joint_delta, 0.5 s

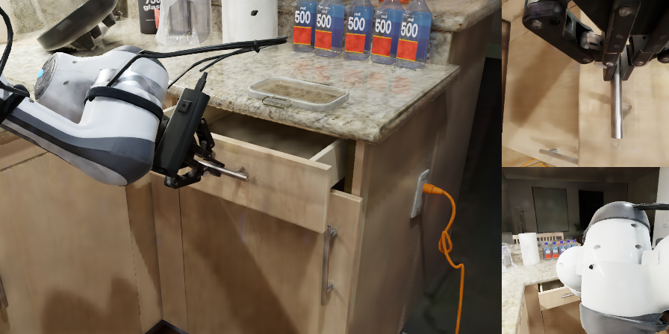R joints 76 74 -65 -120 -39 198 16, 660 140 -83, 72 -28 -63, 65 -4 76, 12. Camera -39 -345 328, 78 46 -43, 51 -86 0

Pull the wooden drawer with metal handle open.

R581298524316406459464488
